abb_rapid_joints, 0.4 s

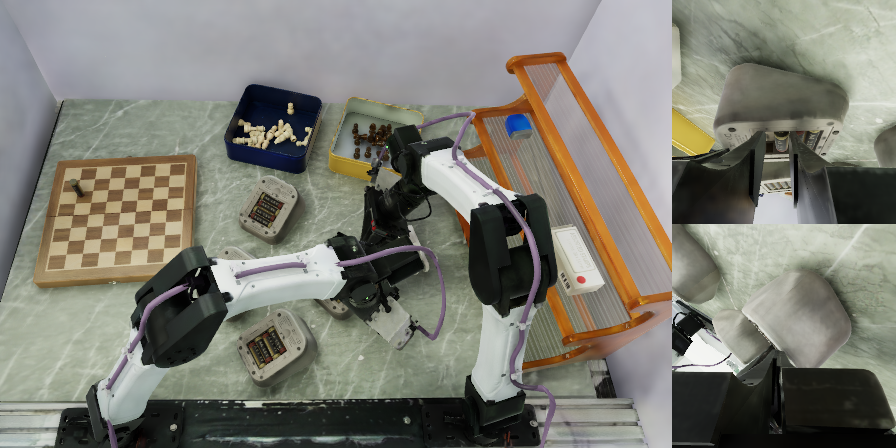R joints 16 115 86 -60 -35 15, 302 -106 85, -14 55 -82, -2 -83 -55, 0. L joints -67 122 96 -49 -10 69, 241 -88 60, 26 -18 -95, -68 66 -31, 22. Camera -171 -6 968, 51 -5 -86, -2 -100 5
T_ROB_R: MoveAbsJ [16.2,114.8,86.3,-60.1,-34.6,15.4], vmax, fine, tool0;
T_ROB_R: g_MoveTo 0.0;
T_ROB_L: MoveAbsJ [-67.3,122.0,96.2,-48.6,-10.0,69.0], vmax, fine, tool0;
T_ROB_L: g_MoveTo 21.9;

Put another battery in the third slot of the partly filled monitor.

T_ROB_R: MoveAbsJ [16.0,116.8,85.2,-57.8,-29.2,14.5], vmax, fine, tool0;
T_ROB_L: MoveAbsJ [-67.3,115.2,96.1,-51.0,-11.8,69.5], vmax, fine, tool0;
T_ROB_L: g_MoveTo 20.8;
